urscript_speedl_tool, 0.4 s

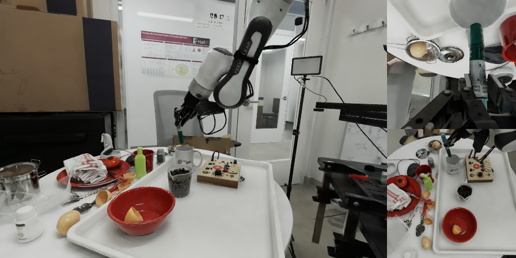R -56 133 792, -44 79 42, -69 0 -72, 22. Camera 336, 0 19 98, 100 -2 0

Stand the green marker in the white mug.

speedl(in_tool([0.086, -0.001, 0.062, 0.00, 0.00, 0.00]), a=5)
rq_move(255)
